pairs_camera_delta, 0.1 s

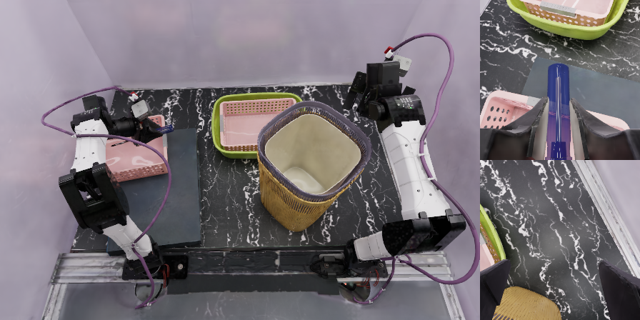R 366 -146 820, 38 -32 87, 89 37 -25, 92. L -262 -97 941, 81 -19 55, 42 84 -34, 23. Camera 951, -2 -51 -86

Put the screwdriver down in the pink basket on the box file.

R: position x=+0 y=+0 z=+0 | L: position x=-66 y=-15 z=+28 rotation rx=-3.7 ry=-4.4 rz=-11.2 grip=-23
